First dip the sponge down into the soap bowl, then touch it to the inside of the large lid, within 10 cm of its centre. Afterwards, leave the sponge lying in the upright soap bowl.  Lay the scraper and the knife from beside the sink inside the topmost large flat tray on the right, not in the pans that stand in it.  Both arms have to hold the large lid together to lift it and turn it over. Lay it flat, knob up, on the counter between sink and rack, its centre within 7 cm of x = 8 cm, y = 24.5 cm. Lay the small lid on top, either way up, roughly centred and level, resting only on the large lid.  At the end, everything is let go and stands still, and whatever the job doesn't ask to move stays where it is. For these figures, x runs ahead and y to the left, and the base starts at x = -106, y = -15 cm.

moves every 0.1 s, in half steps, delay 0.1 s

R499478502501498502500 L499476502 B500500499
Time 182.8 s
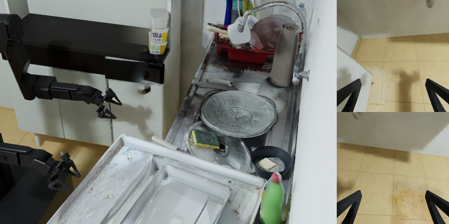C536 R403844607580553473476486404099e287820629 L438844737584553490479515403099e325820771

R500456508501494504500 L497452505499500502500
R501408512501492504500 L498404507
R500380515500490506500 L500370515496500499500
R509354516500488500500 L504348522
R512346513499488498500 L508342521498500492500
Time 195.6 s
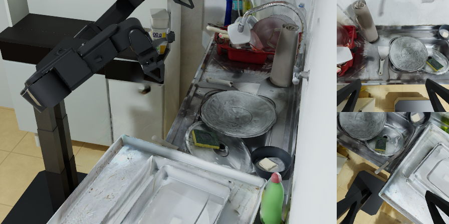C536 R493696585541591511524500403099e407676543 L530686709569570481473500404099e461691774

B520496499
B520496500
B520496500
B520496499
B520496499
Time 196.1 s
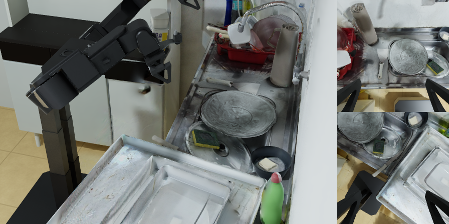C536 R499696582541591511524500403099e413676541 L536686707569570481473500404099e466691772

B521496500
B521496500
B521496499
B521495499
B520495499
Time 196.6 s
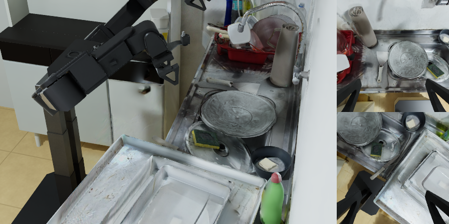C536 R505696580541591510524500403099e419676538 L542686704569570481472500404099e472691769

B520495500
B520496500
B520496499
B520496499
B520496500
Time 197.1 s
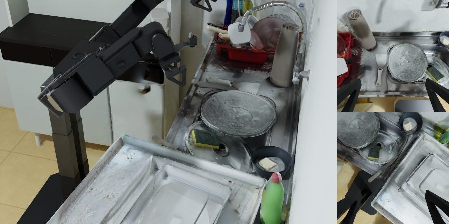C536 R511696577541591510524500403099e425676535 L548686701569570480472500404099e479691766

B520496500
B520496499
B521496499
B521496499
B521496500
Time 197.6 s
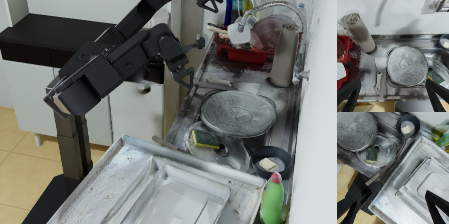C536 R517696574541591510524500403099e431676533 L554686698569570480472500404099e485691764

B516496500
B510497500
B506498500
hold
hold
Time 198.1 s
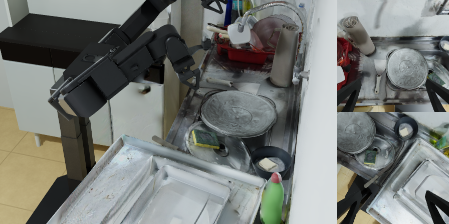C536 R520696572541591510524500403099e434676531 L557686697569570480472500404099e488691762

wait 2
R501518510500500500490
R502536522502502501490
R498560536501500504495
R498578542502498506500e515504502
R497584547502496506500e519506501
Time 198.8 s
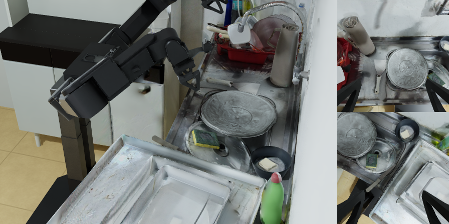C536 R522702577543589513521504402089e436677531 L557686697569570480472500404099e488691762

R496554528
R495556533499496504500
R499562540501500504500
R495580549500496506500
R494556537500494506500e536524496
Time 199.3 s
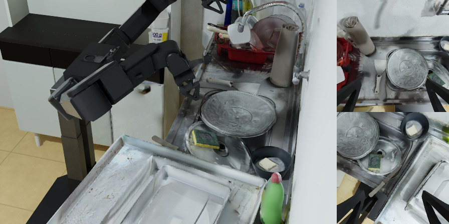C536 R523716584543589513518506402089e440679531 L557686697569570480472500404099e488691762

R493554533502496506500e537532491
R503556539
R497574547501498502500
R492550538e541534497
R490550536501494504500e544546494
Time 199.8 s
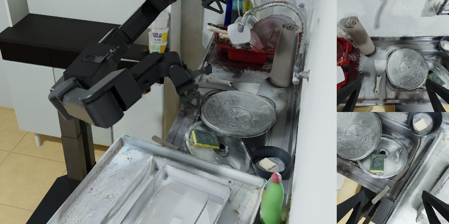C536 R523727590542590514516508402089e448684531 L557686697569570480472500404099e488691762

R500556542
R495574549503496503500
R492550538501494504500e543538504
R491550534502496506500e544548502
R500554537
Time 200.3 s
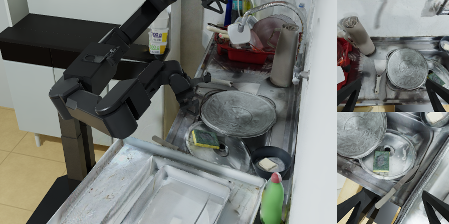C536 R524739597542589516514511402089e460695531 L557686697569570480472500404099e488691762

R495572554502496501500
R492546538
R491546534503494503500e538548508
R498554536e543558513
R494578552506496505500
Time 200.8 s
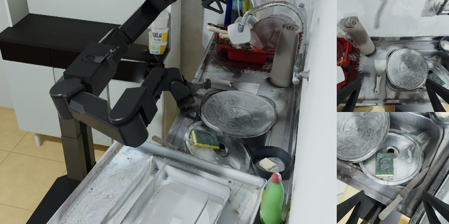C536 R525750604543588518513513402089e468703533 L558686697569570480472500404099e489691762

R499578546
R509572533502498501500
R510560522
R511560518
R518550511
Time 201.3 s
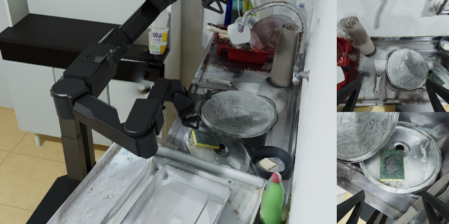C536 R527766613542588521515516402089e477717537 L558686697569570480472500404099e489691762

R517546510
R513540509501500502500
R510532507e510532505
R506522505
R502520508
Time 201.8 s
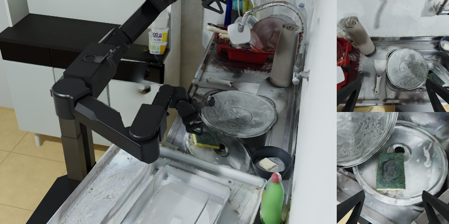C536 R530774614542588521514516402089e480723539 L558686697569570480472500404099e489691762

R504516507
R506518507502500499500
R506520507
R506520507
R508516506
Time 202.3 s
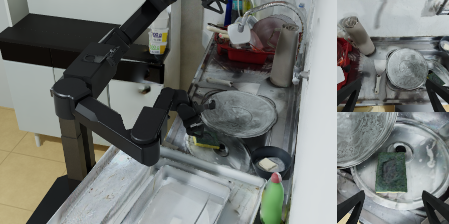C536 R531777615542588522514518403089e481726539 L558686697569570480472500404099e489691762

R504514505
R501510502
R501508504
R501506502
R501506502
R501506502
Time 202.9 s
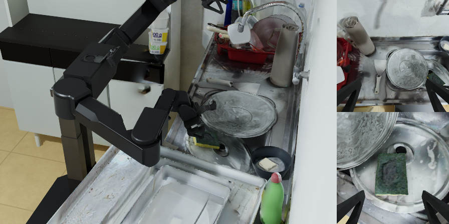C536 R532778615542588522514518403089e482727539 L558686697569570480472500404099e489691762

R499506502
R499504502
hold
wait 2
R505510503
R508520506498500501500
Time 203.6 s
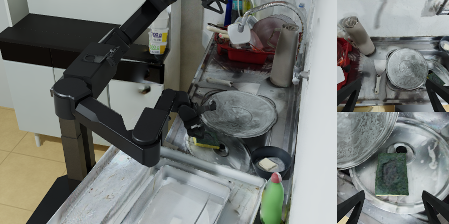C536 R532779615542588522514517403089e483728541 L558686697569570480472500404099e489691762

R515542510496500501500
R523554516494500500500
R525564516494502500500
R525562516494500500500
R519546509
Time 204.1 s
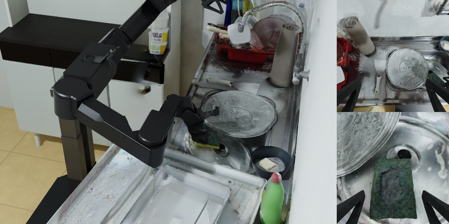C536 R537790619543588519515513402089e486733545 L558686697569570480472500404099e489691762

R516532504496502501500
R510512499
R504504499
hold
hold
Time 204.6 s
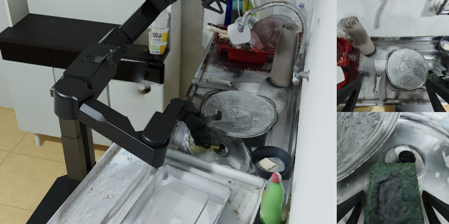C536 R539795620543589517515511402089e489736548 L558686697569570480472500404099e489691762

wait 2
R501500498500500500466
R502500499500500500466
R501500498500500500479
R499498498500500500491
R499498498500500500491
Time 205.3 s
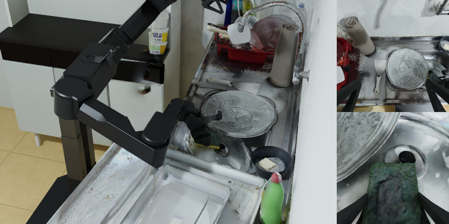C536 R539795620543589517515511402065e488735547 L558686697569570480472500404099e489691762

R500498500500500500491
R493494492
R487490485
R477476471
R470462467
R478430475e476464467
R490408488e484450480
R532404482499502488490
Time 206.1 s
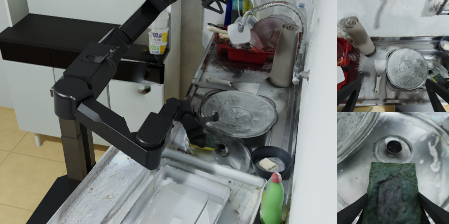C536 R534789613539591515514511402065e484731542 L558686697569570480472500404099e489691762

R556422463497506488490
R564452448498510492490
R570464440498514492490
R565468444496514493490
R564466446495512491490
